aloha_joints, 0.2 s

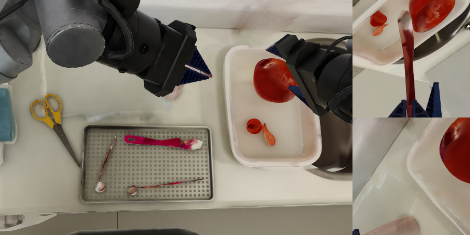R joints -34 -82 -8 -119 -84 88 -1, 421 -312 242, 57 10 -82, -61 -61 -50, 91. L joints -88 34 -44 -83 99 68 -29, 402 -158 255, 4 -73 -69, 80 -39 45, 7. Camera 159 -22 837, 27 -14 -95, -3 -99 13
[-1.528, 0.592, -0.765, -1.440, 1.720, 1.187, -0.505, 0.06, -0.587, -1.428, -0.133, -2.078, -1.465, 1.530, -0.019, 0.88]

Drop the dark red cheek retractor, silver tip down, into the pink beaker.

[-1.564, 0.581, -0.741, -1.277, 1.783, 1.219, -0.668, 0.00, -0.587, -1.428, -0.133, -2.078, -1.465, 1.530, -0.019, 0.89]
